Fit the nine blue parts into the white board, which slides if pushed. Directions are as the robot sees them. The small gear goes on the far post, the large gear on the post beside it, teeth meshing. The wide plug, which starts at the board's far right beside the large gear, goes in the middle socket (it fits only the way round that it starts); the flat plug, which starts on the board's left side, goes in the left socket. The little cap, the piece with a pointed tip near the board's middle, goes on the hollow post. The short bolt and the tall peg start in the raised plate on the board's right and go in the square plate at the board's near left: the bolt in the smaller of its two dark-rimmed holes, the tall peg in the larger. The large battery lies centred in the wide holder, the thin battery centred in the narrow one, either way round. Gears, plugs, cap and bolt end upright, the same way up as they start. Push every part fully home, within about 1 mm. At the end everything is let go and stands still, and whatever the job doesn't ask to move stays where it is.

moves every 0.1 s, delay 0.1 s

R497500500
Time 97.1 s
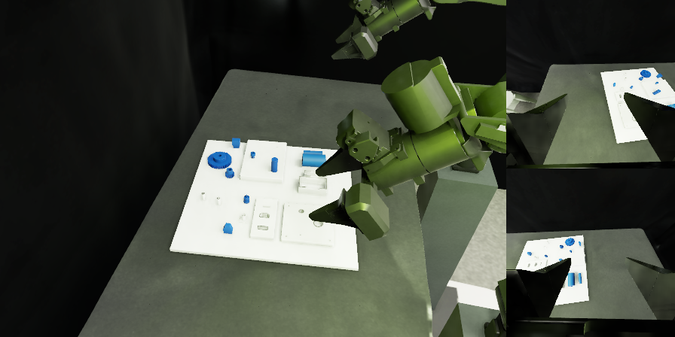C540 R547604484425564519525500597085 L522602358424563516520499598086

R489502499500498500500
R476503498500497499500
R464506497500495499500
R455511494500494499500
R447516493500493499500
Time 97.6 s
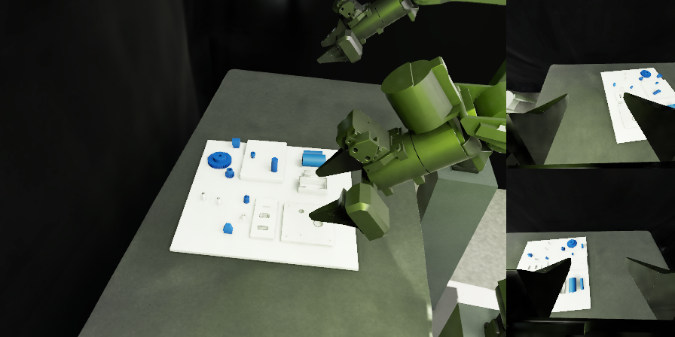C540 R534607483426565514519500598085 L522602358424563516520499598086

R441523490500492498500
R437529486500491498500
R436536484500491498500
R437543481500491498500
R439548479500491498500
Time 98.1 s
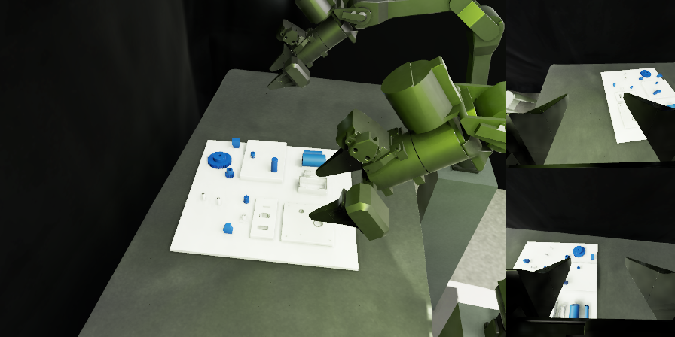C540 R503625476427568503504500600085 L522602358424563516520499598086

R445552478500491498500
R452553477500492499500
R460553477500492499500
R467548480500493499500
R475540482500494499500
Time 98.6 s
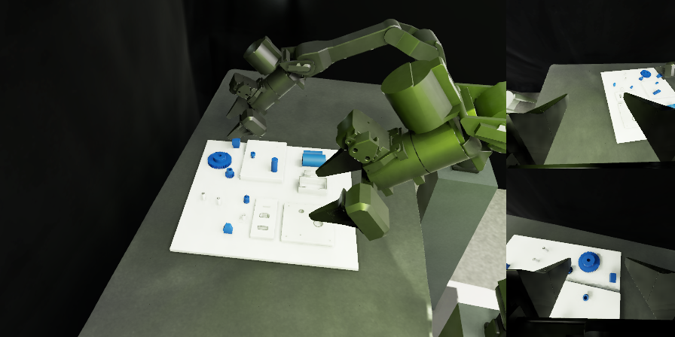C540 R481653464430571492489501599085 L522602358424563516520499598086

R483531487500496500500
R490517492
R495506497
hold
hold
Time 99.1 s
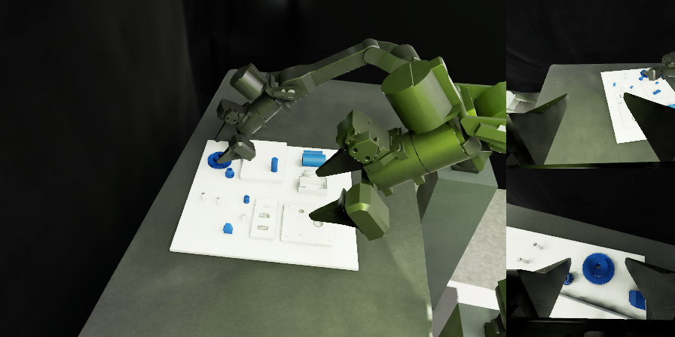C540 R477662460430571489486501599085 L522602358424563516520499598086

hold
hold
R501501500501500500462
R501504500501500500462
R501505501501500500476
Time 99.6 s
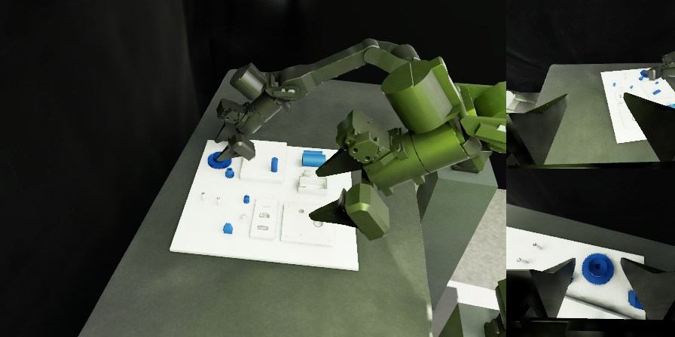C540 R477662460431571490486501599049 L522602358424563516520499598086

R501504500
R501505500500500500509
R500505501
R500504501
R500504501
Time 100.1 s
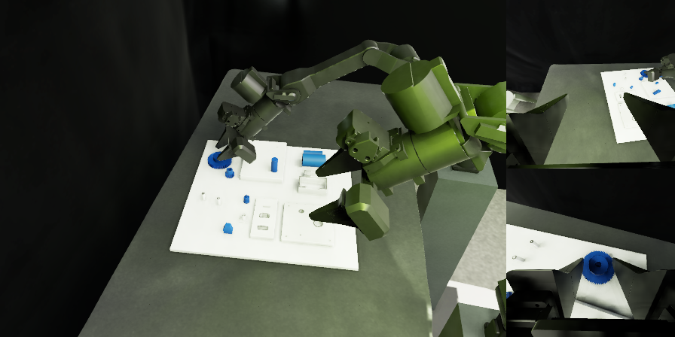C540 R477664460430571490486500599045 L522602358424563516520499598086

R500503501
R500504501
R500506500
R500504500
R500502500
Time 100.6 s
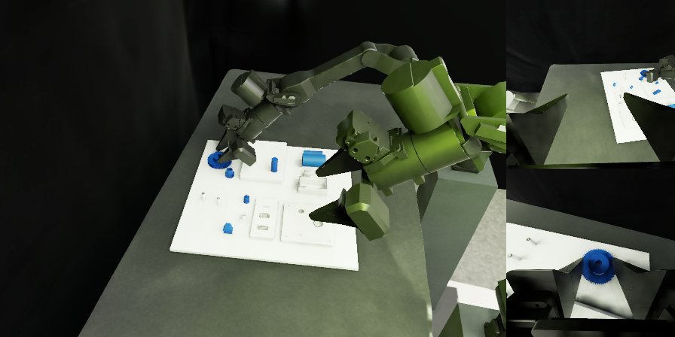C540 R477666461430571490486500599045 L522602358424563516520499598086

hold
hold
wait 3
R500500500500500500477
R500501500500500500477
R500500500500500500488
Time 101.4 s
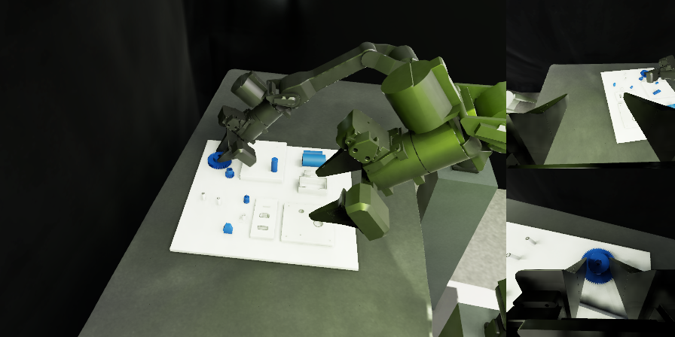C540 R477666460430571490486500599030 L522602358424563516520499598086

R500500501500500500493
R500500500500500500493
R500500500500500500493
R500497500
R501494500
R501485493
R501476486
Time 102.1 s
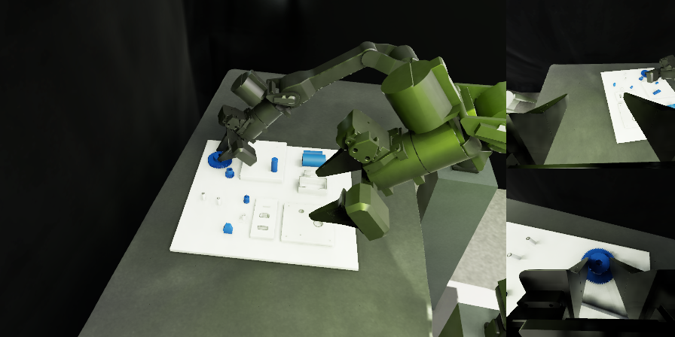C540 R478665460431571490486500599030 L522602358424563516520499598086

R501482490
R500492496
R500499502
hold
hold
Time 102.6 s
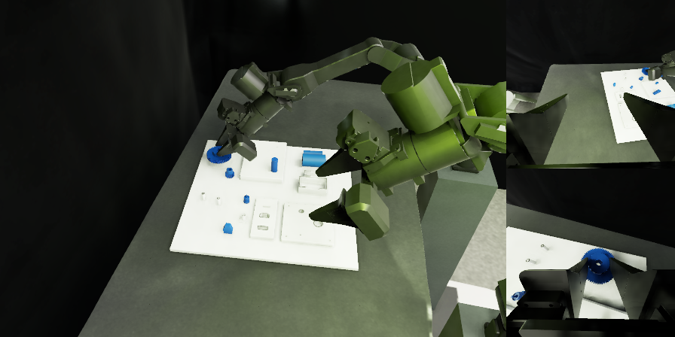C540 R478660458430571490486500599030 L522602358424563516520499598086

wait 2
R499500477
R499502429
R504501389498500500490
R509500402
R506499453
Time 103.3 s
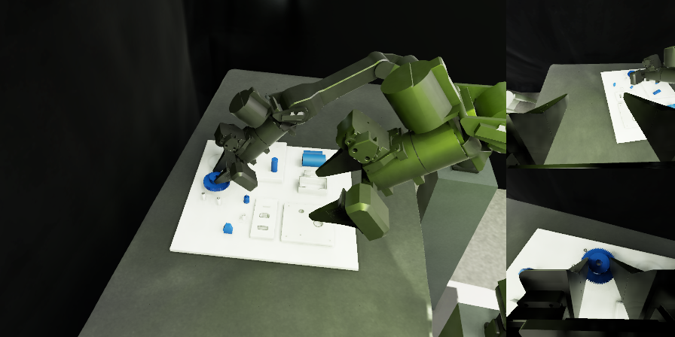C540 R480660422431571488484501599029 L522602358424563516520499598086

R500499495501501501504
R498500506
R500500502
hold
hold
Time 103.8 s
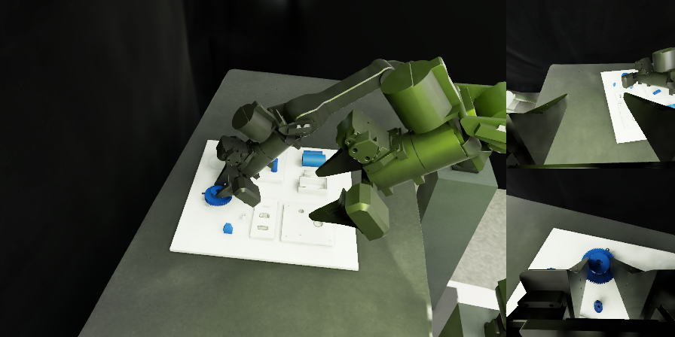C540 R480661422430571490486500599029 L522602358424563516520499598086

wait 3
R500502501
R500504500
R500503501
R500504500
R500505500
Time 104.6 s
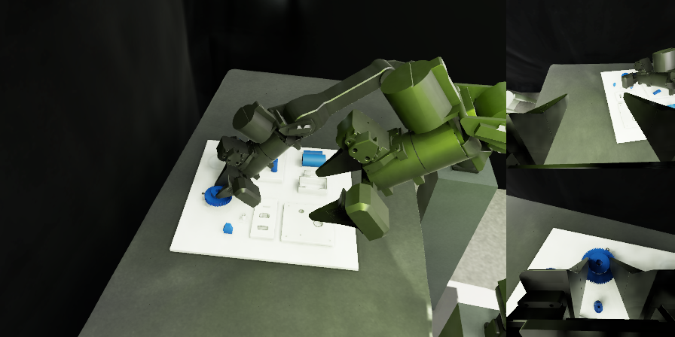C540 R479661422430571490486500599029 L522602358424563516520499598086

R500504500
R500504500
R500505500
R500505500
R500506500
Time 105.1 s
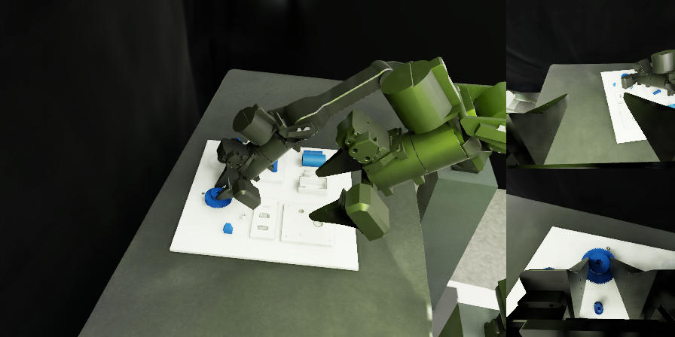C540 R480663422430570490486500599029 L522602358424563516520499598086

R500506500
R500505500
R500505500
R500505500
R500506500
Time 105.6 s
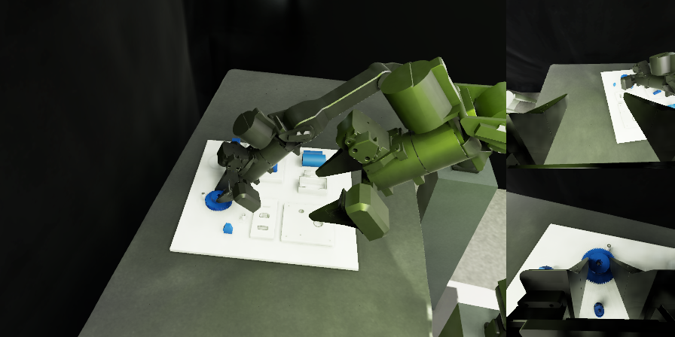C540 R480665422430570490486500599029 L522602358424563516520499598086

R500506500
R500506500
R501506500
R501504500
R501504500
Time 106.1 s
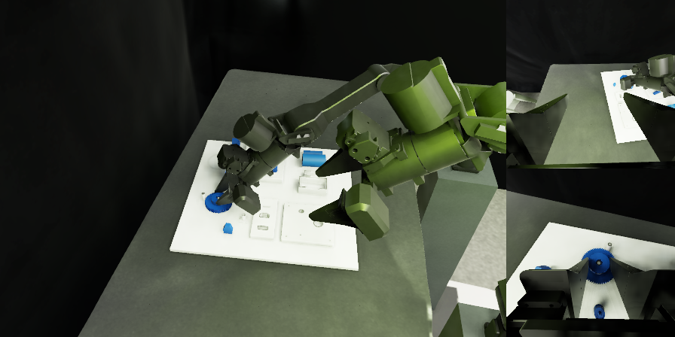C540 R479666422429570490486500599029 L522602358424563516520499598086

R500503500
R500503501
R501502500
R500502500
R500500500
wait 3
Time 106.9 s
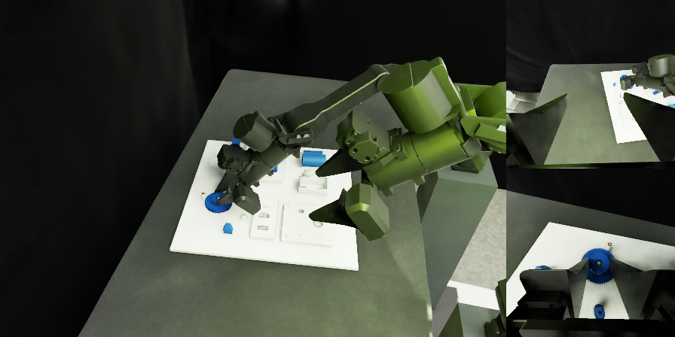C540 R479666422429570490486500599029 L522602358424563516520499598086

R499497500
R499495500499500501500
R499496500499500501518
R499498500500500501518
R499498500500500501512
R499497500
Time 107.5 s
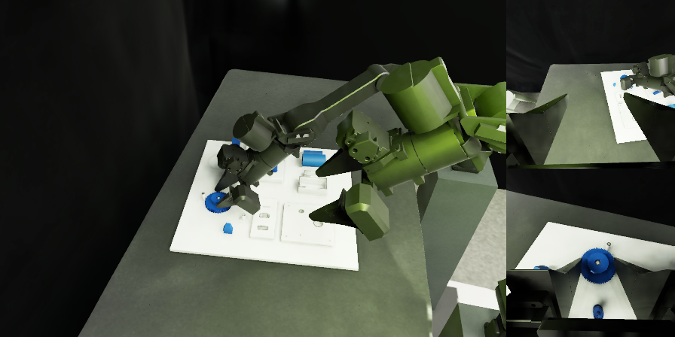C540 R479667422430570490486500599049 L522602358424563516520499598086

R500497500
R499497500
R500497499
hold
R500496500
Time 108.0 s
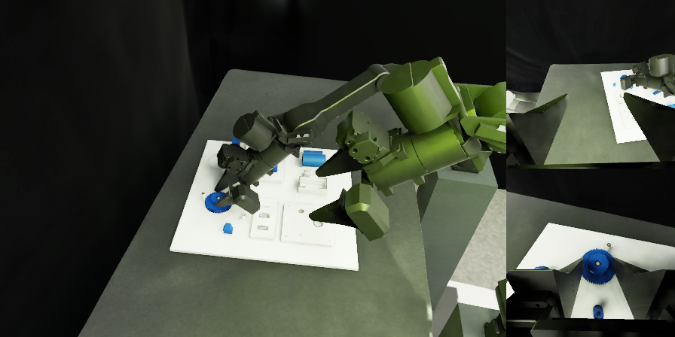C540 R479666422429570490486500599045 L522602358424563516520499598086

R500491500
R501490503
R501489505
R501494503
R500497500
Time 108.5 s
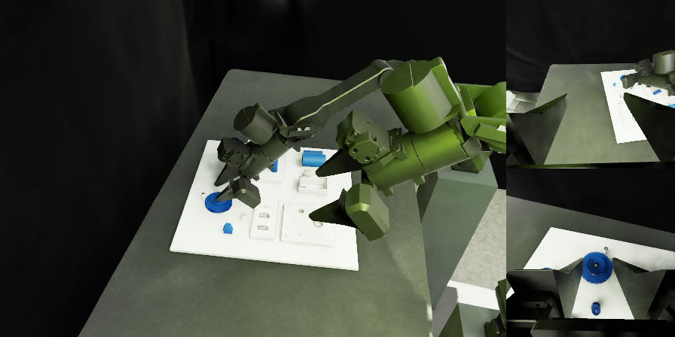C540 R479662424429570490486500599045 L522602358424563516520499598086

hold
hold
hold
hold
R500501518501502498500
R501502558502506494500
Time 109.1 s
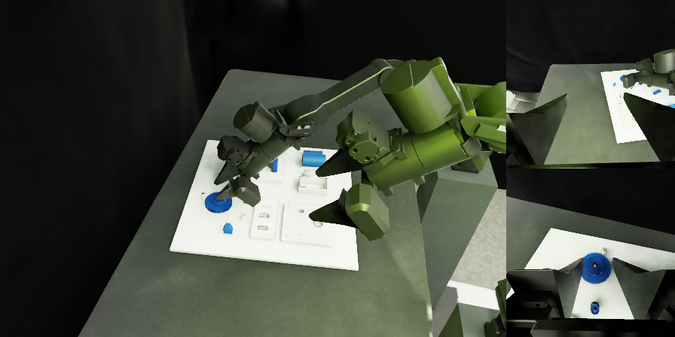C540 R479662424429570490486500599045 L522602358424563516520499598086

R506501604502510490500
R516500627502513487500
R525500615500512488500
R522499575499508492500
R511500529499503496500
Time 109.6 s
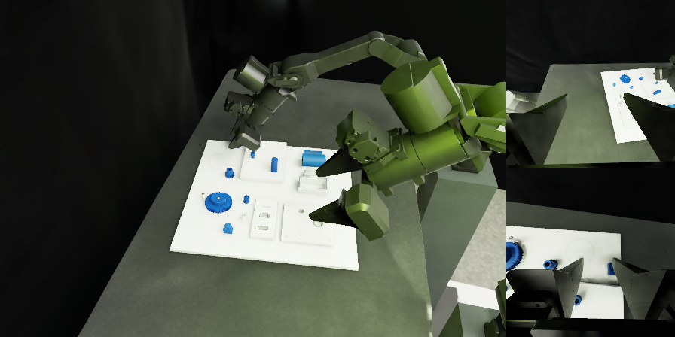C540 R487662476443582503505500600045 L522602358424563516520499598086

R502498503
R499499497
hold
hold
hold
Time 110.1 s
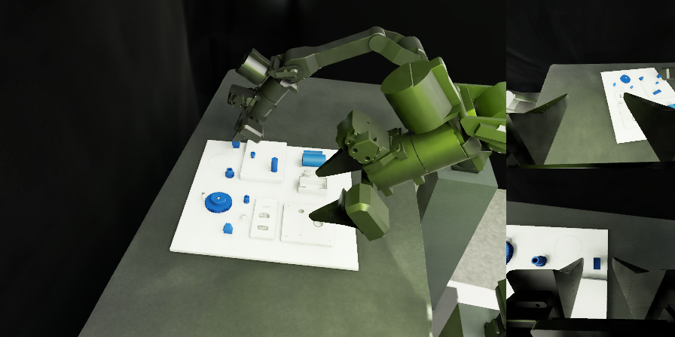C540 R488661477443582503505500600045 L522602358424563516520499598086

hold
hold
R500501500500501500481
R501503499500502500481
R501505499500503500491
R501506500500503500510
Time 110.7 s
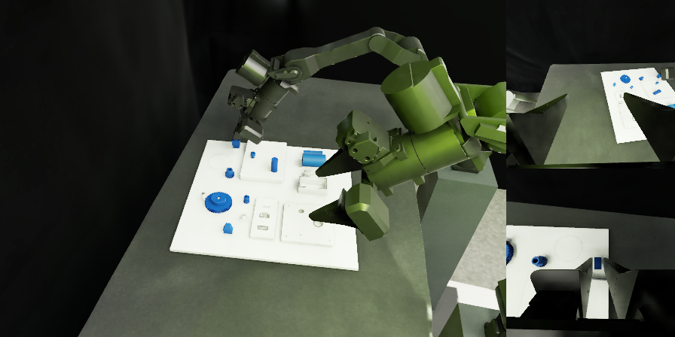C540 R488662476444582503506500600022 L522602358424563516520499598086

R500503500
R500504501
R499504500
R500504500
R500504500
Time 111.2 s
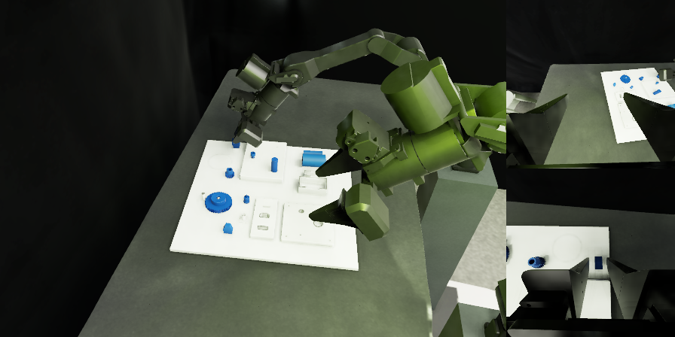C540 R488664476443582504508500600027 L522602358424563516520499598086

R500505501
R500505501
R500505500
R500502500
hold
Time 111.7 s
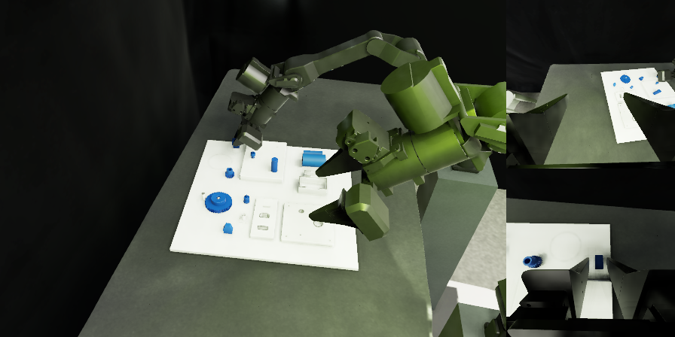C540 R488666476443582504508500600027 L522602358424563516520499598086

hold
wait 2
R501501501500500500479
R500501501500500500479
R500500500500500500493
hold
